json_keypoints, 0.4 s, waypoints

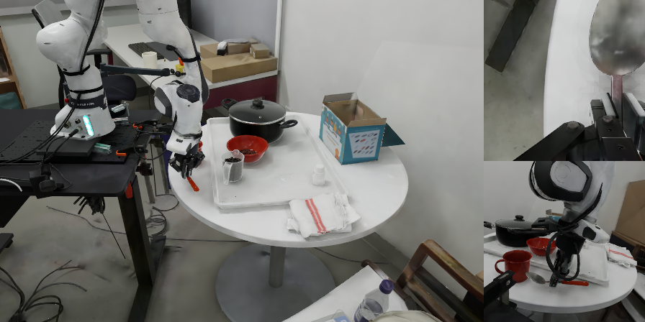R 351 -139 34, -12 18 -98, 87 49 -2, 12. Camera 570 -1215 767, -2 85 -53, 100 3 1
{"arm": {"points": [365.8, -160.6, 151.1, 337.1, -147.2, 34.3, 364.8, -131.7, 33.5]}}

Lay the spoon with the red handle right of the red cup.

{"arm": {"points": [373.3, -161.8, 130.3, 351.7, -144.2, 13.1, 369.3, -134.7, 13.0]}}
